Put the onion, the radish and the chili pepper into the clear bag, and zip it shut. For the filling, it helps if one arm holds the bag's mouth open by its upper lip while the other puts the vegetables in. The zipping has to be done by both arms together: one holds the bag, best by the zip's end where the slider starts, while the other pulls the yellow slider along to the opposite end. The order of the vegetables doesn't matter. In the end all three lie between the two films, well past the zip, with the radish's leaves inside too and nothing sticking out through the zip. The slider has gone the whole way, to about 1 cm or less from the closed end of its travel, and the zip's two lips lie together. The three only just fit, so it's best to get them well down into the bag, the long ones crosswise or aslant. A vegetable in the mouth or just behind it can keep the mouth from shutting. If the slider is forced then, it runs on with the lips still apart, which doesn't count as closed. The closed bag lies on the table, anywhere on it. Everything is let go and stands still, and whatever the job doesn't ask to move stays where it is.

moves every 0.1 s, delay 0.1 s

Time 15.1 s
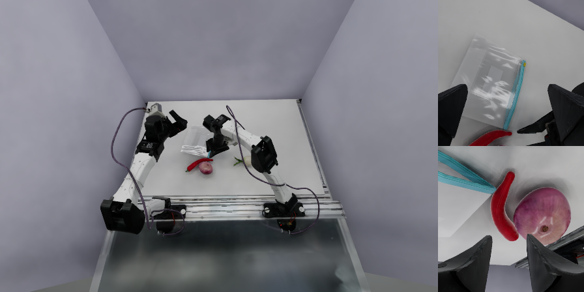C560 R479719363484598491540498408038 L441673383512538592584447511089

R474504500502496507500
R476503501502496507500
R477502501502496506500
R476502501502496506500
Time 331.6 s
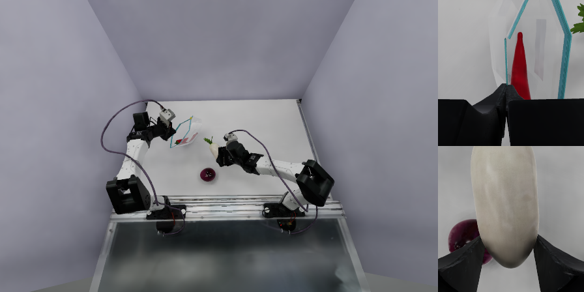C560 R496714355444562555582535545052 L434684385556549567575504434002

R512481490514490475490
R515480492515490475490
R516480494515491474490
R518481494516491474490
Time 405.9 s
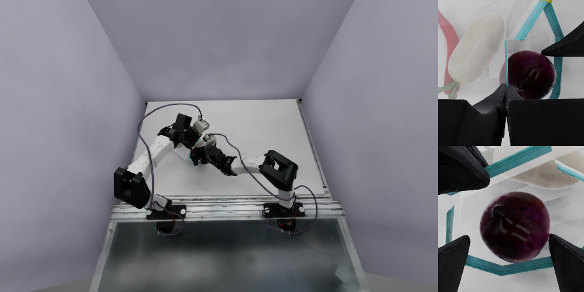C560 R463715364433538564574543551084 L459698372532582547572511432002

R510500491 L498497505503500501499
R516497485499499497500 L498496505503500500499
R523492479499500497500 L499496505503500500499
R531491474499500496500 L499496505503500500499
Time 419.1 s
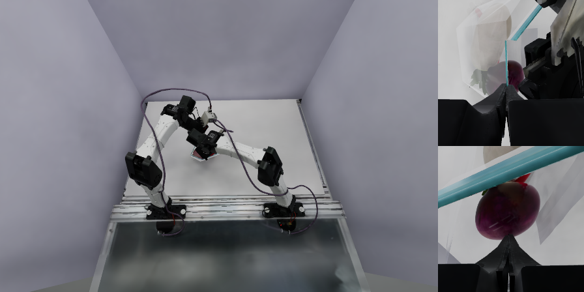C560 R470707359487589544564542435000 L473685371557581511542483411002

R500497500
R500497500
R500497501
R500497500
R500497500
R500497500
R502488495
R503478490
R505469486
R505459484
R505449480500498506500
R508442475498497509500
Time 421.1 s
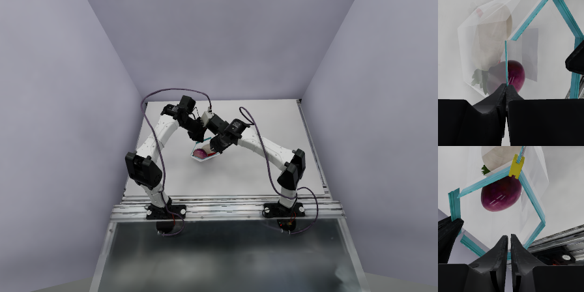C560 R488688356476591533555541427007 L473685371557581511542483411002

R525478507491489524506 L500500500505500502499
R519480504492488523505 L500500500507500503499
R514485502490487525505 L499503500508500504499
R507487500490486527505 L500506499509500505499
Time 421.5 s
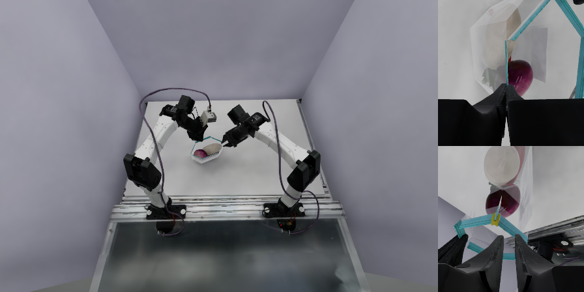C560 R501687362463590524548540422014 L472683371557581515542487410002

R504491499488486530508 L501509500509500505499
R504492501488486531505 L501509501510500506499
R504492504489487532508 L501507503511499506499
R502496506489487533505 L501507503512499506499
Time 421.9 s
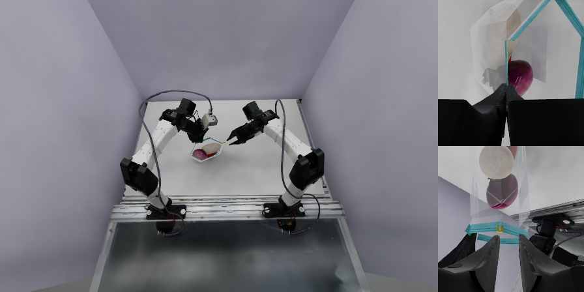C560 R507688366445583511543539418023 L472684370553582521542496409002

R496498501491488526500 L500507503509499505499
R496498500492488525505 L500506504509499504499
R496494500493489524505 L500506505508499504499
R498493500493490524500 L501508504507499504499
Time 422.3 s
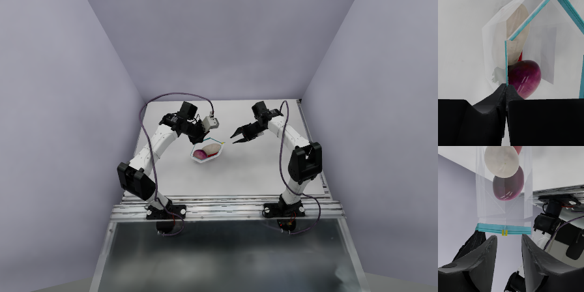C560 R510690369430572500539537416029 L472684369550581529542506409002

R498494500495492520500 L501507503506499503499
R499492499496493518500 L501506504504499503499
R498489497496493517500 L500506504503499502499
R498490497495493517500 L501506503
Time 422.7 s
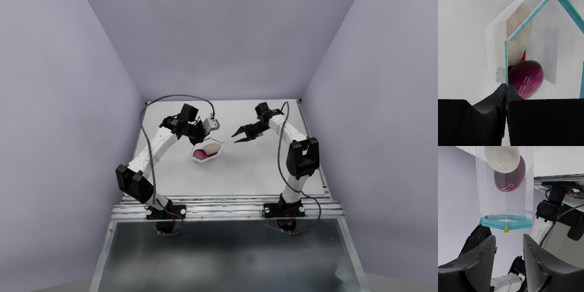C560 R512692371423563494537537415031 L472684369549581533542511410002

R499492498494494517500 L502506502
R500490501495495517500 L501506501
R500486501496495517500 L500504501
R498484500497495516500 L499503500
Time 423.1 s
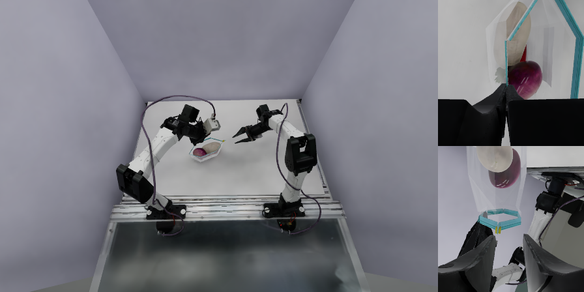C560 R514695372419557489537535414031 L472685370548581534542513410002

R496482500499496514500 L499502500
R495481499500497512500
R494480499501497511500
R494481499501498510500
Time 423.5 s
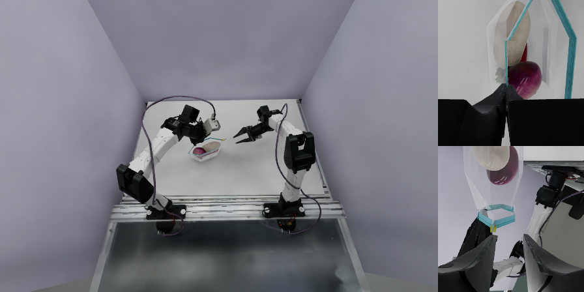C560 R514695372417554486536534413031 L472685370548581535542514410002

R494481499501498510500
R495483499500498509500
R496486499500498508500
R497490499500499506500
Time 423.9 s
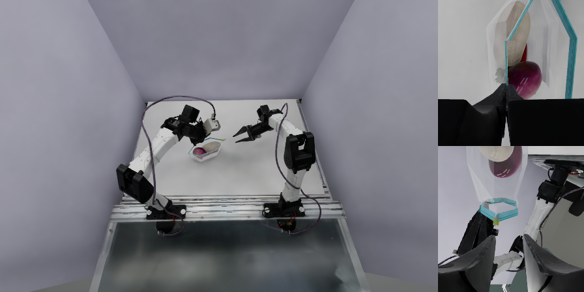C560 R514692372414550486536537414031 L472685370548581535542514410002

R499496499499499503500
hold
hold
hold
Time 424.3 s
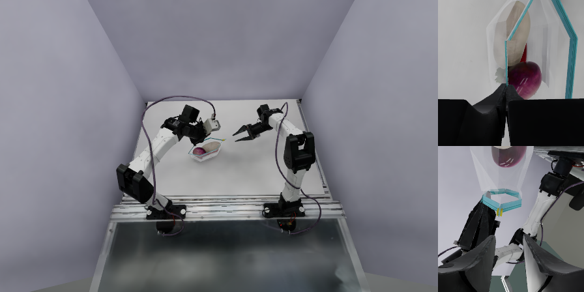C560 R513690372413546485535538415031 L472685370548581535542513410002

hold
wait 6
R494505504495500496500
R488509509489500492500
R489509508490501492500
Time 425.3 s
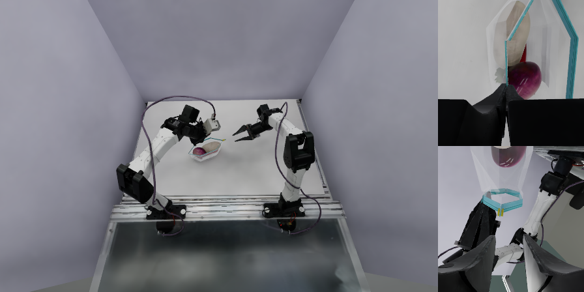C560 R513690373413546484535537414031 L472685370548581535542513410002

R487513502490501492500
R486513495491500493500
R485513495493500495495
R485513496495500495495
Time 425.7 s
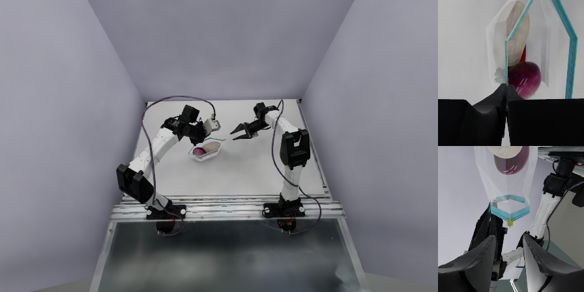C560 R510692375415549481537530412031 L472685370548581534542513410002

R487513496496501496495
R490511497498501497500
R491512497498501497500
R491513496498501497500
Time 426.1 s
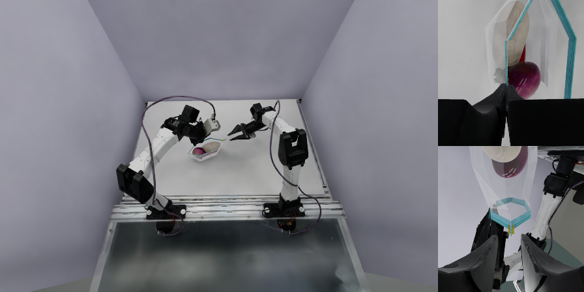C560 R507693375415549480537527411026 L472685370547581534542513410002

R490514494498501497500
R489514494498501497500
R492512494498501497500
R494508496499501497500
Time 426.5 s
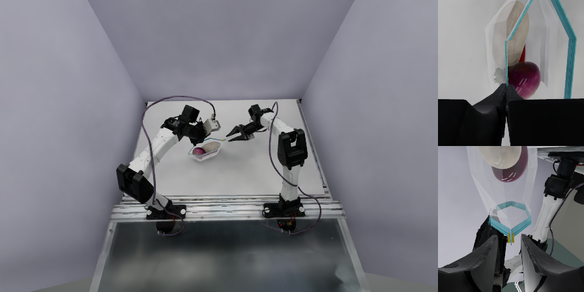C560 R505695374415549479537526411026 L472685370547581534542513410002

R497506496499501497500
R497506496499501497500
R498506495499500497500
R498506495499500497500
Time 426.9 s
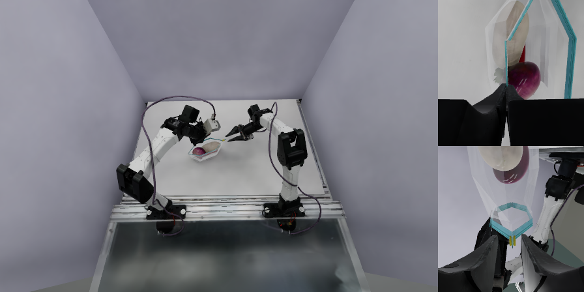C560 R504695374415549480537526411026 L472685370547581534542513410002

R498504495
R498502496
hold
R500497500
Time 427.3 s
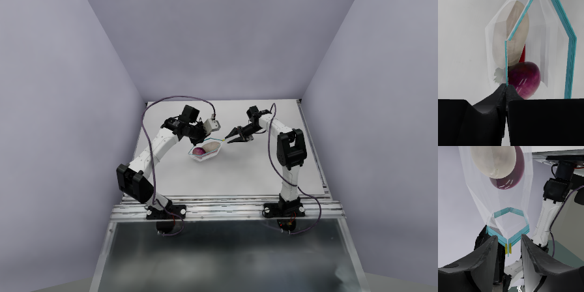C560 R503698373417551478538523410026 L472685370547581534542513410002

R501496500
R501495500
R501495500
R501496500
R501497500
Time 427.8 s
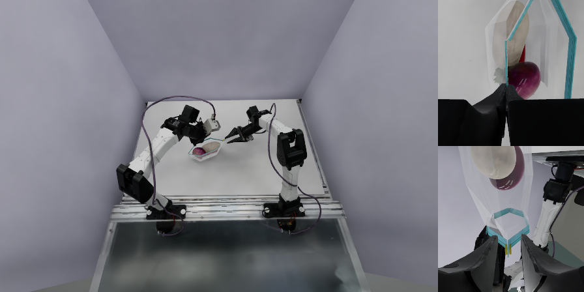C560 R503697373417551479538524410026 L472685370547581534542513410002

hold
hold
hold
R498499499500500500494
R495498498500500500494
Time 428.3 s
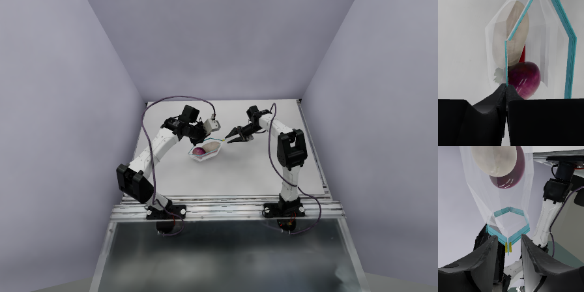C560 R503697373417551479537524411025 L472685370547581534542513410002

R493497497500500500495
R491497495
R492499496
R494501497
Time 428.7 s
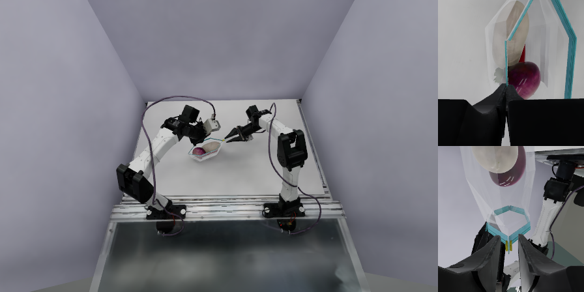C560 R502696372417551479538525411020 L472685370547581534542513410002

R497502499499501500489
R498502500499501500489
R498502500499500500493
R498501500
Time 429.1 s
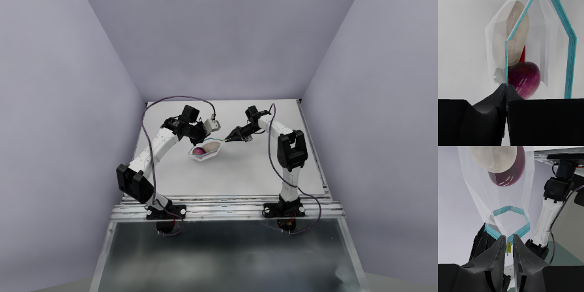C560 R501696372417551479537524411009 L472685370547581534542513410002

R498501500
R498501500
R498501500500500500490
R499501500500500500490
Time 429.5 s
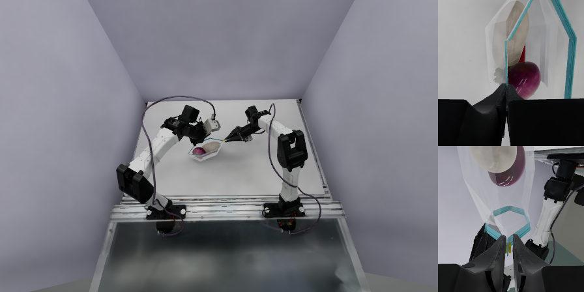C560 R501696372417551479537524410007 L472685370547581534542513410002

R499501501500500500495
hold
hold
hold
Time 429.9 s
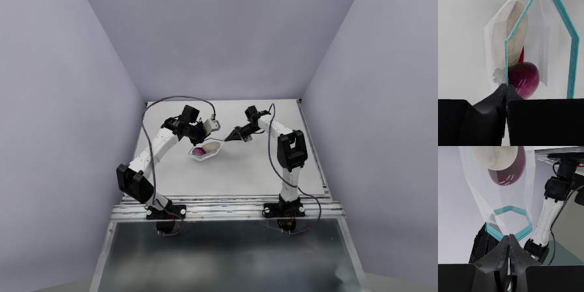C560 R501695372416551479537524410002 L472686370547581534542513410002

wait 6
L501499501500500500514
L500499501500500500510
L500499501500500500509
hold
hold
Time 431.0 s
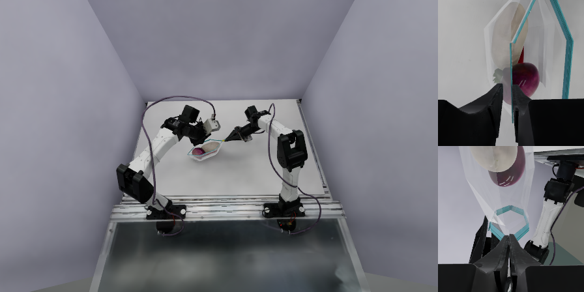C560 R501696372417552479537524411002 L472686370547581534542513410012

hold
L501499500500500500511
L501499500500500500510
L501499500500500500508
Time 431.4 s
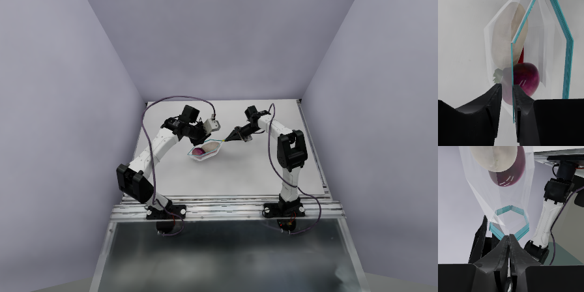C560 R501696372417552479537524411002 L472686370547581534542513410018

hold
hold
hold
L494490496499500500510
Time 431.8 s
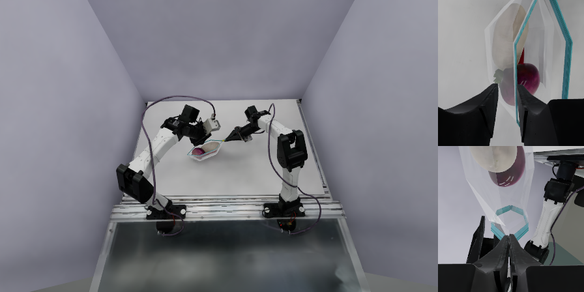C560 R501696372417552479537524411002 L472685370548581534542513410022

L488480492499500500510
L495478491500500503520
R500498500 L503482490501500505513
R500498499 L519492491502499509524
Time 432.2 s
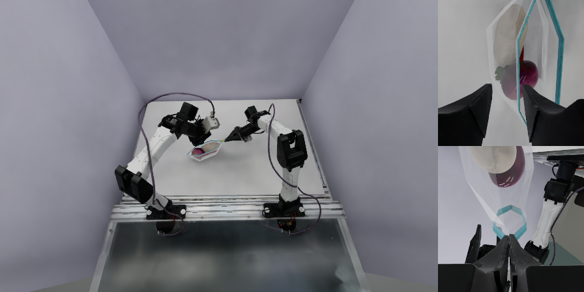C560 R501696372417552479537524410002 L472680369547581535542514411039

R500498500 L531503493502498513516
R500498499 L525509497501496511511
R500498499 L525514501501494513516
R500498499 L524513503502491514515
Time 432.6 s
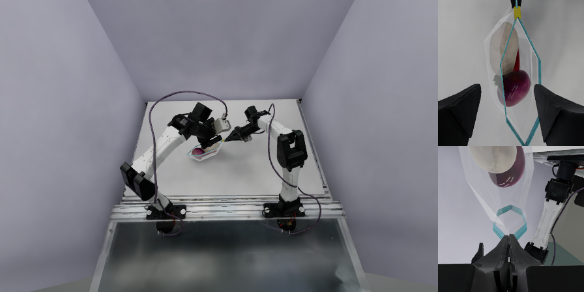C560 R501696372417552479537524410002 L482677366542583536537520409061

R500498499 L519507505503492511511
L521511503503494511511
L514516504503493511510
L507520509503493509507
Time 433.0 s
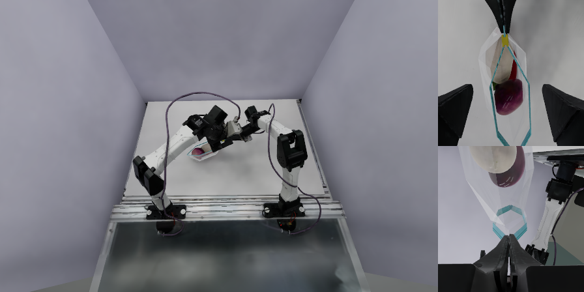C560 R501696372417552479537524410002 L491679366534586538538525411080

L503527509502495507500
L497530510501496504500
L495533512502497502500
L496525511502497501483
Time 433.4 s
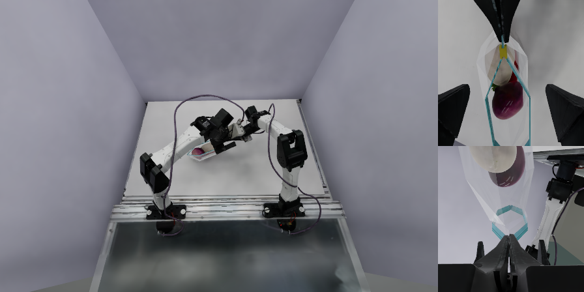C560 R501696372417551479537524410002 L493685367527588539538528412084

L498514510503498500483
L498503510504497499471
L496502509503497499483
L494503507503497500471
